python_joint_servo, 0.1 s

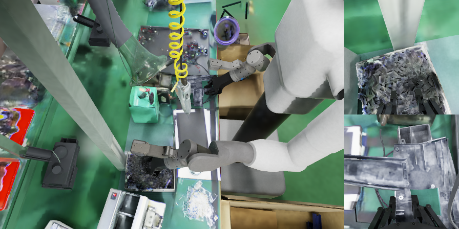R joints -50 2 -18 -121 -4 32 -12, 244 -119 30, 66 8 -74, 12 -99 0, 24. L joints 0 2 -7 -107 25 68 -32, 464 258 87, 60 -5 -80, -10 -99 -1, 29. Camera 364 460 893, 3 -46 -89, -100 -7 0
right.servo_j([-0.869, 0.028, -0.311, -2.120, -0.065, 0.552, -0.202])
right.gripper.move(0.024)
left.servo_j([-0.006, 0.033, -0.119, -1.865, 0.429, 1.187, -0.560])
left.gripper.move(0.029)

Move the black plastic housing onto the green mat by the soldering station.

right.servo_j([-0.859, 0.025, -0.333, -2.104, -0.020, 0.539, -0.277])
right.gripper.move(0.000)
left.servo_j([-0.050, -0.023, -0.141, -1.819, 0.518, 1.190, -0.598])
left.gripper.move(0.028)
